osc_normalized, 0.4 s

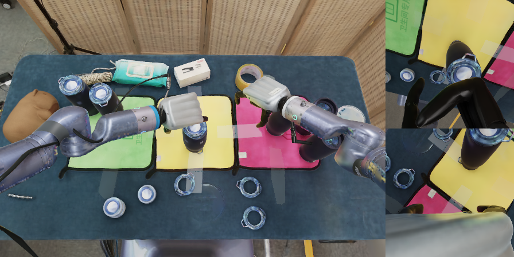R 530 -176 204, -23 25 -94, 79 61 -3, 82, tips -11 83 132, -19 149 143, -27 81 91, -40 84 74, -56 80 64. L 487 11 212, -14 -6 -99, 37 -93 0, 86, tips 21 76 136, 32 148 144, 34 79 85, 49 83 74, 61 81 59. Camera 229 -18 865, 35 1 -94, 3 -100 0

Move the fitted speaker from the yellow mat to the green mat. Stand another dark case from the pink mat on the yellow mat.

[0.079, -0.343, -0.009, -0.035, -0.046, -0.121, -0.77, -0.001, -0.006, 0.004, 0.001, 0.007, -0.001, 0.000, 0.000, 0.000, 0.000, 0.000, 0.000, 0.000, 0.000, 0.000, 0.040, -0.135, -0.011, 0.013, -0.017, -0.012, -0.85, 0.000, 0.000, 0.000, 0.000, 0.000, 0.000, 0.000, 0.000, 0.000, 0.000, 0.000, 0.000, 0.000, 0.000, 0.000]
